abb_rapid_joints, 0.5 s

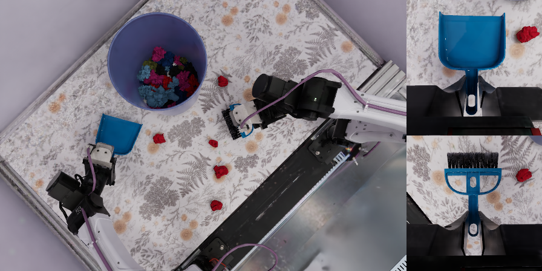R joints 29 77 60 -53 -14 -37, 230 -156 126, 19 38 -91, 93 -37 5, 18. L joints 6 111 79 -30 39 56, 449 266 76, 42 -60 -68, -85 -52 -8, 21. Camera 271 37 970, 3 -3 -100, -70 -72 0
T_ROB_R: MoveAbsJ [28.6,76.9,60.4,-52.6,-13.8,-37.5], vmax, fine, tool0;
T_ROB_R: g_MoveTo 17.9;
T_ROB_L: MoveAbsJ [5.5,111.1,78.7,-29.6,39.3,55.9], vmax, fine, tool0;
T_ROB_L: g_MoveTo 20.6;

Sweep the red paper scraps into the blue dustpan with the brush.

T_ROB_R: MoveAbsJ [28.0,76.9,60.3,-53.8,-16.5,-38.5], vmax, fine, tool0;
T_ROB_R: g_MoveTo 0.0;
T_ROB_L: MoveAbsJ [6.3,113.1,79.4,-31.8,45.2,57.0], vmax, fine, tool0;
T_ROB_L: g_MoveTo 0.0;
